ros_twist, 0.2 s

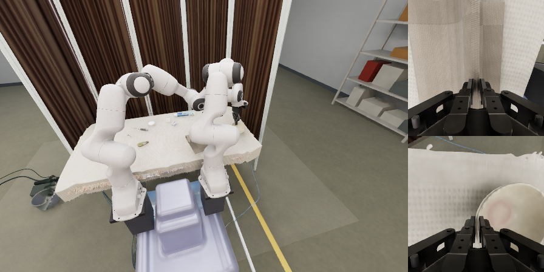R 455 -595 59, -19 1 -98, -98 -1 19, 5. L 314 -317 133, 3 -1 -100, -99 -17 -2, 10. Camera -645 -38 874, 76 -19 -62, -25 -97 -1

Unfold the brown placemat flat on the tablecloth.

right_twist: {linear: {x: 0.000, y: 0.000, z: 0.000}, angular: {x: 0.00, y: 0.00, z: 0.00}}
right_gripper: {position: 0.000}
left_twist: {linear: {x: -0.005, y: 0.001, z: -0.003}, angular: {x: 0.04, y: 0.01, z: 0.03}}
left_gripper: {position: 0.000}
